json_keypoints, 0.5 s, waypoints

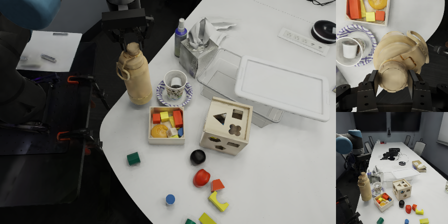R 375 86 323, 0 1 -100, -100 -7 0, 36. Camera 446 -373 791, 3 45 -89, 100 -7 0
{"arm": {"points": [374.9, 84.9, 443.4, 403.3, 87.8, 323.5, 347.1, 83.6, 323.3]}}

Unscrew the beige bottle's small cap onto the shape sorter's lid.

{"arm": {"points": [372.4, 86.0, 388.4, 382.6, 87.5, 268.4, 362.6, 86.0, 268.3]}}
